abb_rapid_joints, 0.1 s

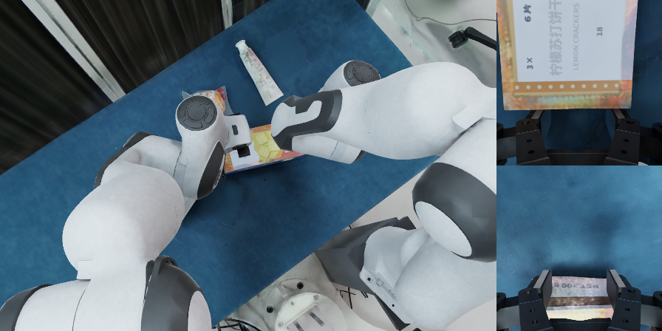R joints 14 7 -8 -161 51 166 20, 352 -235 39, 3 17 -98, -95 30 2, 48. L joints -2 24 -27 -135 21 154 17, 421 -15 37, -4 -1 -100, -95 31 3, 48. Camera 184 41 1075, 17 -11 -98, -53 -85 0
T_ROB_R: MoveAbsJ [14.5,7.1,-8.1,-161.1,50.9,166.3,19.6], vmax, fine, tool0;
T_ROB_R: g_MoveTo 48.0;
T_ROB_L: MoveAbsJ [-2.1,24.2,-26.9,-135.3,21.2,154.3,16.7], vmax, fine, tool0;
T_ROB_L: g_MoveTo 47.9;

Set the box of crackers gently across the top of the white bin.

T_ROB_R: MoveAbsJ [15.7,8.0,-7.3,-160.4,51.4,167.9,21.2], vmax, fine, tool0;
T_ROB_R: g_MoveTo 48.1;
T_ROB_L: MoveAbsJ [-3.3,24.9,-26.6,-134.8,21.6,156.0,15.6], vmax, fine, tool0;
T_ROB_L: g_MoveTo 47.7;
